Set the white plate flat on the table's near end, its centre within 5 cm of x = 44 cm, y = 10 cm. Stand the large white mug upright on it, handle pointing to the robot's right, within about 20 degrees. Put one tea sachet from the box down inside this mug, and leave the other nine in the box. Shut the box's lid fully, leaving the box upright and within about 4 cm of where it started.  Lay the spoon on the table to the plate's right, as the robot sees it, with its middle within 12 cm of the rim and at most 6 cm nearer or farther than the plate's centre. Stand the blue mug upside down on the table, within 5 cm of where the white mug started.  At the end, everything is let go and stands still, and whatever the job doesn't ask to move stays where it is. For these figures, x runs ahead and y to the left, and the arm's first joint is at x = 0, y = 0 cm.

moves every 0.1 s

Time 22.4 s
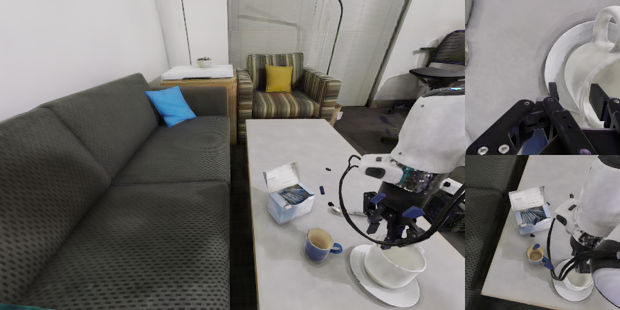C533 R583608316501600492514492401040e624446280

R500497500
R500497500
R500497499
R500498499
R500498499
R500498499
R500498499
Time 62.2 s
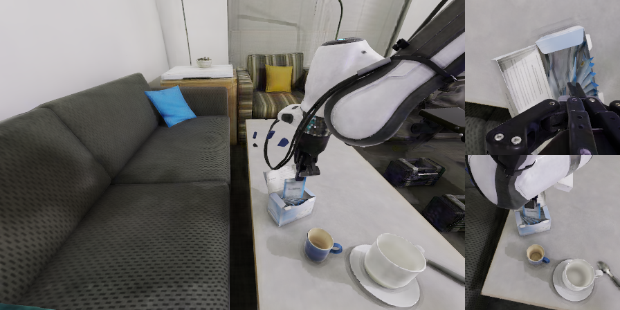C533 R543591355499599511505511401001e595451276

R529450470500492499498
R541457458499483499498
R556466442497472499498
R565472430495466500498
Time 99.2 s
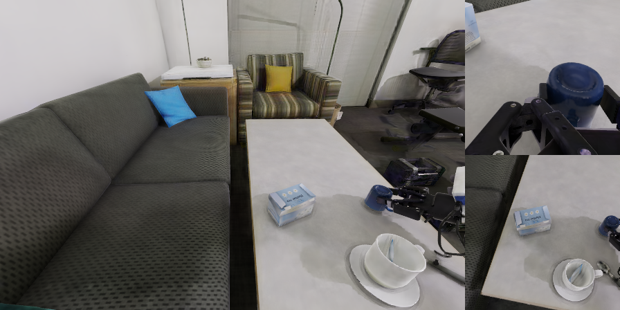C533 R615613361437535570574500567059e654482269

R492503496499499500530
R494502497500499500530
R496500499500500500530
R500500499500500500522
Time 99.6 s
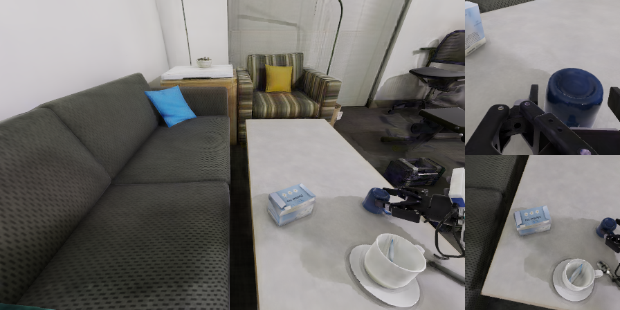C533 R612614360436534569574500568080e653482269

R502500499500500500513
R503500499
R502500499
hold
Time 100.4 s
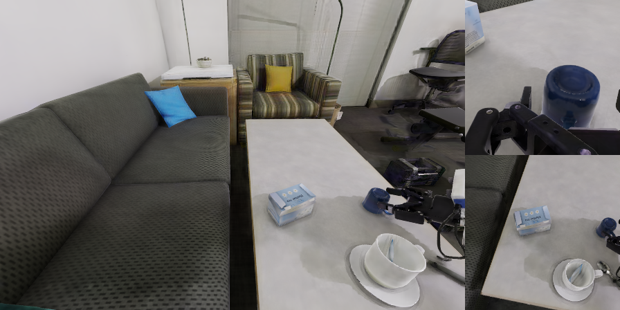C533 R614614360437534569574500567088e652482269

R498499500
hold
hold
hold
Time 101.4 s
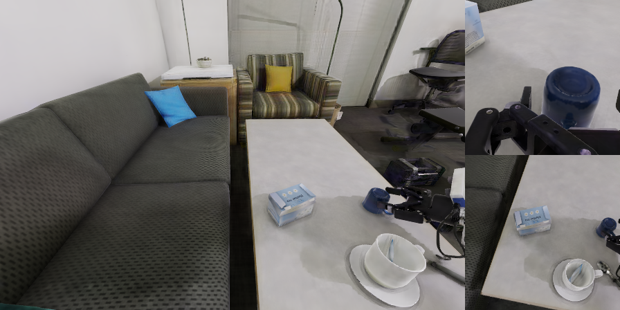C533 R613614360436534569574500568088e652481270

R507482491
R511468486
R515457483
R516446481e525436504
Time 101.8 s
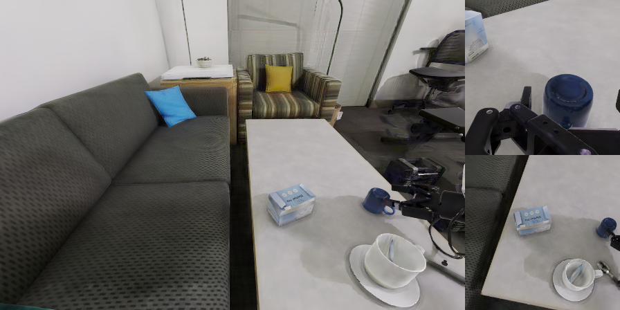C533 R616607358436535569574502568088e655474271

R515438480e524429502
R510445482
R505454484
R500469487
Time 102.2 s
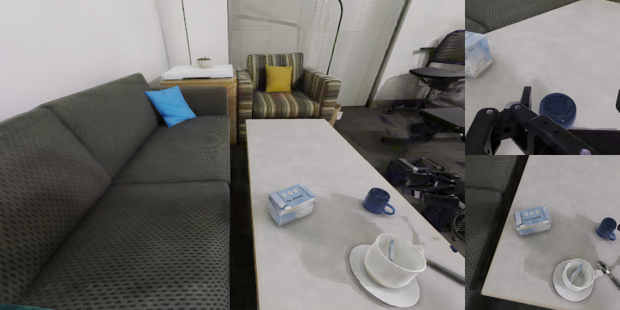C533 R620594355436535569574502567088e659459272

R498482489
R497491492
R498496495
R499497497503500498500
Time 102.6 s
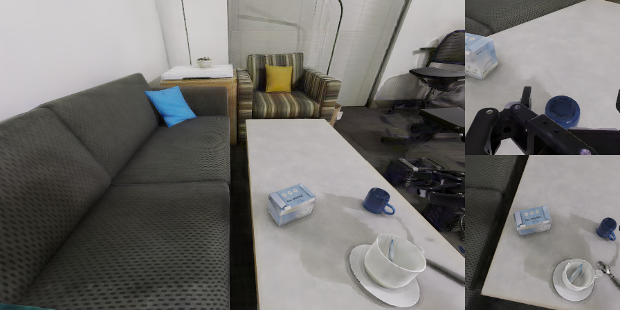C533 R619591353436536568573502568088e660455272

R500496500
R500496502
R500496503
R499498502
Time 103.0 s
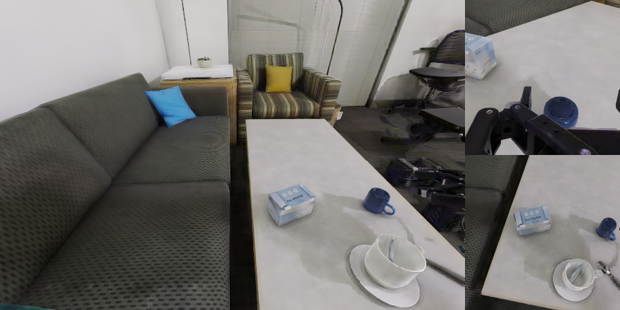C533 R619590353437535569574500568088e661455271

R499500501
hold
hold
hold
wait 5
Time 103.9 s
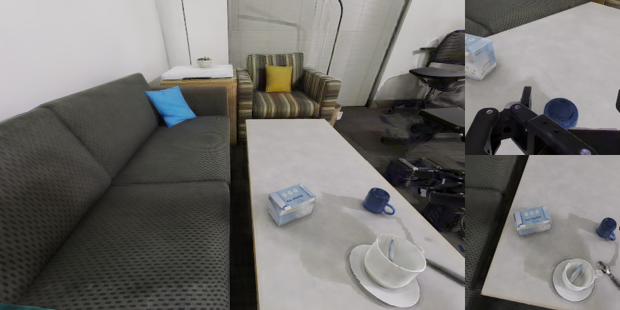C533 R619590353437535569574499568088e661455271

hold
hold
hold
hold
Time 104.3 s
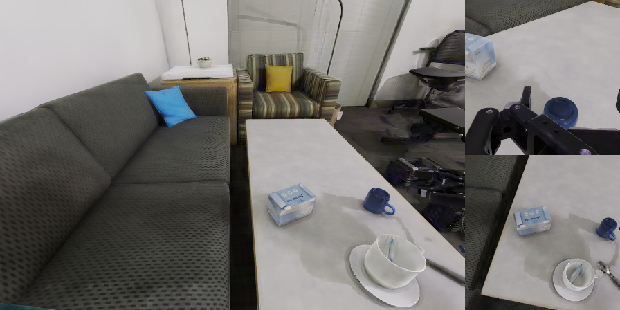C533 R619590353437535569574499568088e661455271

hold
hold
hold
hold
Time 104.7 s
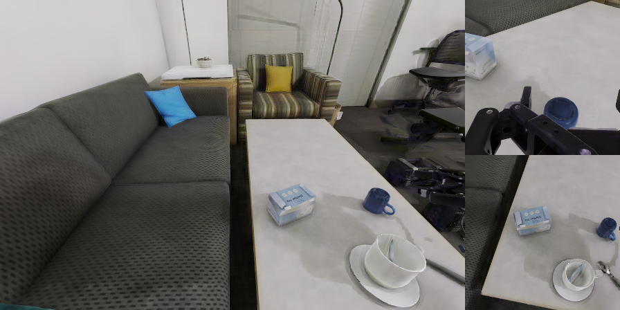C533 R619590353437535569574499568088e661455271

hold
hold
hold
hold
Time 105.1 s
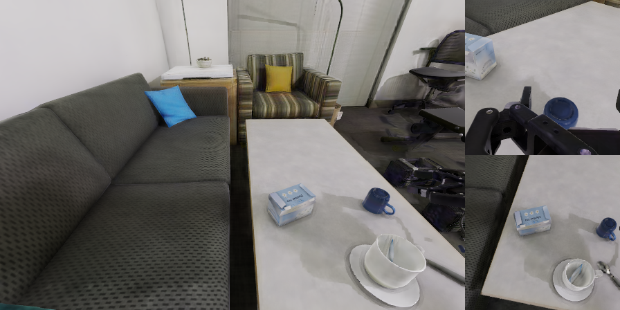C533 R619590353437535569574499568088e661455271

done
